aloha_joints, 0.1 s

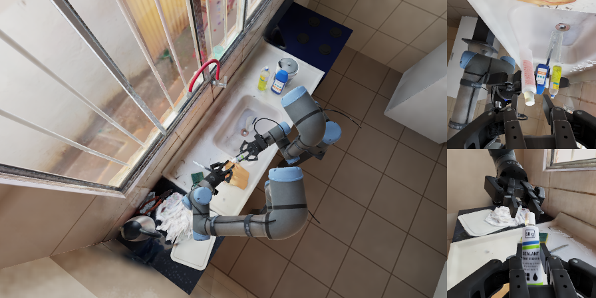R joints -30 -124 -146 78 95 -2, 352 111 265, 41 88 -23, 91 -42 1, 26. L joints -54 -98 -116 -122 50 -31, 374 175 301, -19 -93 -31, 97 -12 -23, 36. Camera 268 392 1474, 15 -22 -96, -84 -55 0
[-0.940, -1.709, -2.022, -2.131, 0.876, -0.541, 0.42, -0.521, -2.173, -2.555, 1.356, 1.658, -0.041, 0.29]

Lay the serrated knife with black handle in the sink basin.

[-0.931, -1.775, -1.927, -2.141, 0.923, -0.534, 0.47, -0.538, -2.172, -2.565, 1.365, 1.675, -0.045, 0.00]
